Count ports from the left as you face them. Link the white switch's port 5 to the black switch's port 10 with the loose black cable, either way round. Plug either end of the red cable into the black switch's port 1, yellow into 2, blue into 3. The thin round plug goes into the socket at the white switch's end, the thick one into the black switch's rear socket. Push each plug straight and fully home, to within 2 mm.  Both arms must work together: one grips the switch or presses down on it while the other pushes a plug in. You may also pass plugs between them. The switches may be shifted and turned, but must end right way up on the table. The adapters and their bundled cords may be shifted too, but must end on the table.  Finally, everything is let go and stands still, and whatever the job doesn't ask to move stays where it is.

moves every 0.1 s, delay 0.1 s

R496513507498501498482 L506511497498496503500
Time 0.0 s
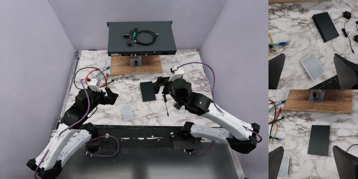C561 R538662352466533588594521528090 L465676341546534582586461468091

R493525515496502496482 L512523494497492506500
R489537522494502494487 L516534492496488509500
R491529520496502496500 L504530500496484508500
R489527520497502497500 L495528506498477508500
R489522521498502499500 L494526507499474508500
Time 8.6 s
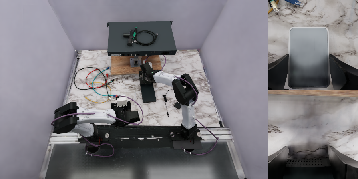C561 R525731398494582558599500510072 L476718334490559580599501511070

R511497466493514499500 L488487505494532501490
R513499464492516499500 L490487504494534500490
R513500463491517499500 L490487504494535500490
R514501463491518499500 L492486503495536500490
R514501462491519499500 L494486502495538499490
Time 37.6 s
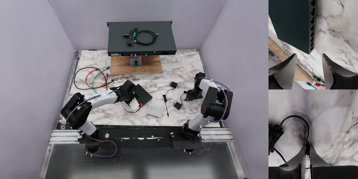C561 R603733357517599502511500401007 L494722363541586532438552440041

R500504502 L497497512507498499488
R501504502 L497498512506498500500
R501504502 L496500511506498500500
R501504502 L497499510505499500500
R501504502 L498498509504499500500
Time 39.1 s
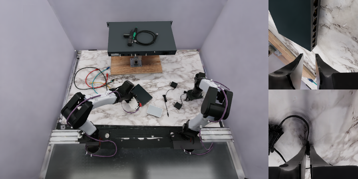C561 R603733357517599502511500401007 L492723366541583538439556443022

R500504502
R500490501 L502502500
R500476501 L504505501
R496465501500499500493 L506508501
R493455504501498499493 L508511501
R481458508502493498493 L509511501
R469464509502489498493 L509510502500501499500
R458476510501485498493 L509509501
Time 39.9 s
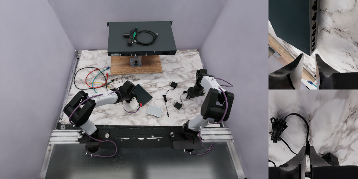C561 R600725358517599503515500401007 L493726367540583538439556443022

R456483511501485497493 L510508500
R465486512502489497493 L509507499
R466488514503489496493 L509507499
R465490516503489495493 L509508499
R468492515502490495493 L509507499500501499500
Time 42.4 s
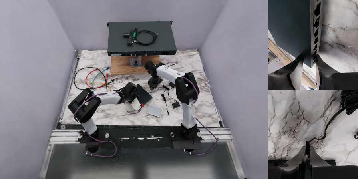C561 R536731381516598515567500426007 L497730368542582538439557445022

R484495514502501497493
R484495514502501497493
R484495514502501497493
R484495513502501497493
R485495512502501497493
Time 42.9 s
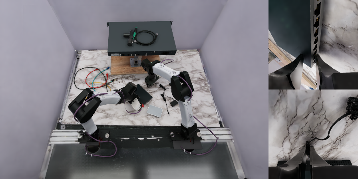C561 R530731387516598515567500425007 L497730368542582538439557445022

R485495512502501497493
R486495511502501497493
R487495509502501497493
R490495505502501497493
R491495501502500497493
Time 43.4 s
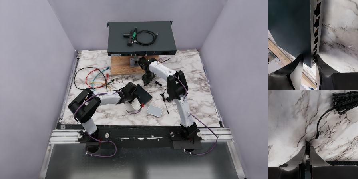C561 R525732392516598515566501425007 L497730368542582538439557445022

R490494500502500497493
R490494500502500497493
R490494499503501498493
R491495496502501497493
R492495496502501497493
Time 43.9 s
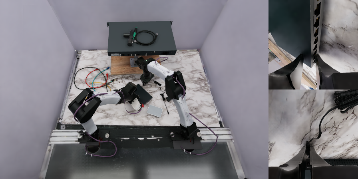C561 R522732391516598515567500426007 L497730368542582538439557445022

R493495497502501497493
R495495499503501498493
R496494501503501498493
R497494501503501498493
R497494501503501498493
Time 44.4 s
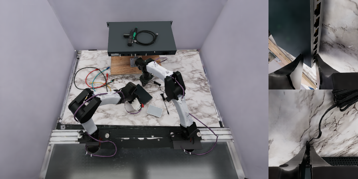C561 R521733390517598514567499426007 L497730368542582538439557445022

R497494501503501498493
R497494501503500498493
R498494501
R499495502
R501497501
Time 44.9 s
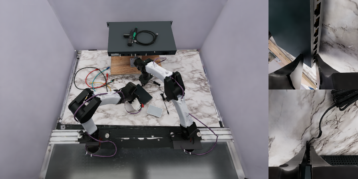C561 R520732390518597516567500425007 L497730368542582538439557445022

R501498501
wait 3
R500498500 L498503497498500501500
L495506495497500502500
R499498500 L493509493496500503500
R499498499 L491512491495499505500
R498498499 L489515489494499505500
R498497499 L487517488493499506500
R498497499 L487518486492499507500
R498497499 L485520485491499507500
R497497499 L484522484490499508500
R497497499 L483523483490498508500
R497497499 L483522483490498508500
R497497500 L483522483490498508500
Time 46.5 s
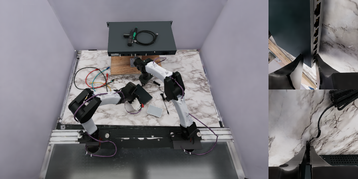C561 R520731390519597516566499425007 L497730368542582539439557445022

R498497500 L483522483490498508500
R499498501 L483522483490498508500
L483522483490498508500
L483523483490498508500
L483522483490498508500
L483522483490498508500
R500499499 L483523483490498508500
R499499498 L483523483490498508500
R499499497 L483522483490498508500
R498499497 L483522483490498508500
R498499496 L483522483490498508500
R498499496 L483522483490498508500
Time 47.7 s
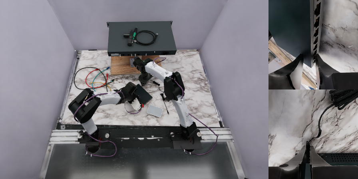C561 R519731390519597517566500425007 L497730368542582539439557445022

R498499496 L483522483490498508500
R498499496 L483522483490498508500
R498499496 L483522483490498508500
R499499496 L483522483490498508500
R498499496 L483522483490498508500
R498499497 L483522483490498508500
R498499497 L483522483490498508500
R499499497 L483523483490498508500
R499499497 L483523483490498508500
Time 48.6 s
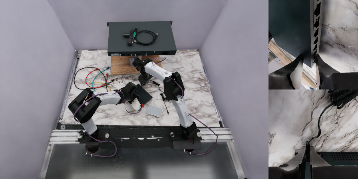C561 R519731389519597517566500425007 L497730368542582539439557445023

R499499497 L483522483490498508500
R499499498 L483522483490498508500
L483522483490498508500
L483522483490498508500
L483522483490498508500
L483522483490498508500
R495499496499499502493 L485521484491499507500
R491499493498499503493 L487519486491499506500
R487500490497498504493 L489517487492499506500
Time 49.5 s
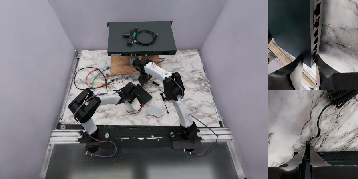C561 R519731389520597517566500425007 L497730368542582539439557445023

R484500487496498505493 L491516488493499505500
R481500485495497506493 L493514490494500504500
R477500482494497507493 L494512491494500503500
R474500480494496508493 L495511492494500502500
R472500478493496509493 L496511492494500502500
R470500477492496509493 L497510493495501502500
R470500477492496509493 L499509493495501501500
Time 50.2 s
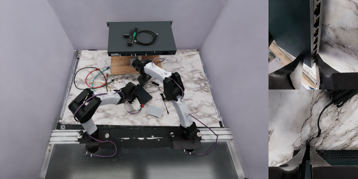C561 R518731388519597517567500425007 L497730368542582539439557445023

R470500476492496510493 L500508494496501501500
R468500474491495511493 L501507495496501500500
R467500474491495511493 L501507495496501500500
R467500474491495511493 L501506495496501500500
R467500474491495511493 L501507495496501500500
R467500474491495511493 L501507495496501500500
R467500474491495511493 L501507495496501500500
R467500474491495511493 L501507495496501500500
R467500474491495511493 L501507495496501500500
R467500474491495511493 L501507495496501500500
R467500474491495511493 L501507495496501500500
R467500474491495511493 L501506495496501500500
R467500474491495511493 L501507495496501500500
R475500480493496508493 L501507495496501500500
R484500487496498505493 L501507495496501500500
R491500493498499503493 L495512491494501503500
R499500499500500500493 L490518486491500505500
R498500499500500500523 L484524482489499508500
R498500498499499501523 L479529477487498510500
R497500498499499501520 L480528478488499510500
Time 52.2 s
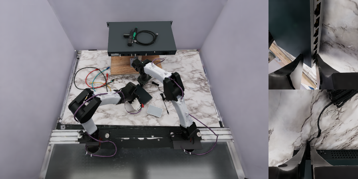C561 R517731387518597517567500425018 L497730368542582539439557445023

L480528479488499510500
R502501502502500497500 L480527479488499510500
R505500504505500493500 L480527479488499510500
R507498505507500490500 L480527479488499510500
R509496507510501488500 L480527479488499510500
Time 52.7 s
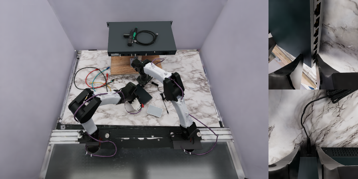C561 R517730387519597518567501426029 L497730368542582539439557445023

R511493507510501487500 L480516479489499508500
R512491507511502486500 L480505480491499507500
R514488506511502486500 L480494481493499506500
R516486507512502485500 L480483482495499504500
R516480504512502485500 L485473487498499501500
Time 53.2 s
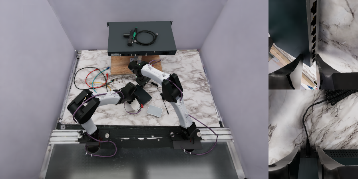C561 R517729387528592527568501427029 L495729366539585536438553443023

R516476501512503485500 L491463494501499498500
R516476487509503488500 L498455500505500495500
R517477475506502492500 L501451504507500494500
R517483478504502494500 L505456506507500494500
R517486479503502495500 L492463511504498492511
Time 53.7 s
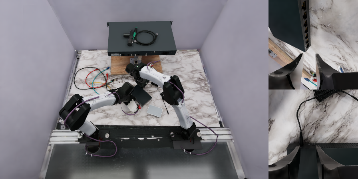C561 R518721381536587534568501427029 L490722361538586535437551442023

R514491483502502496500 L477470514500496490511
R515497478500502495500 L464474516497494488509
R512498484501502495500 L473477511498497490500
R509499492497491491500 L477482504496500490500
R508501499492480487500 L476486501495502490500
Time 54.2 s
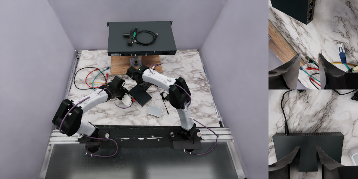C561 R520717373535587535568502427029 L478716367539584538448554434034

R509504502487470482500 L469486503493501488500
R508503504489473483500 L474484504496501489500
R507505505488470482500 L478483502497503489500
R507511504485468479500 L479480503497503488500
R508514504483463476500 L473478506496502487500
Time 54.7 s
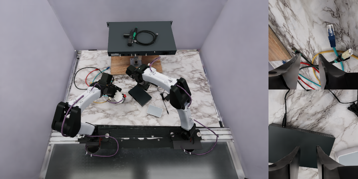C561 R521713372533587537585489449029 L464717368544584531457550425034

R506515505486470479500 L479476509499502489500
R496514501493475486500 L482475509499502488500
R484510500501480492500 L480480508496502487500
R476509500505482497500 L477482507495501486500
R467508500510482500500 L477482509493498484500
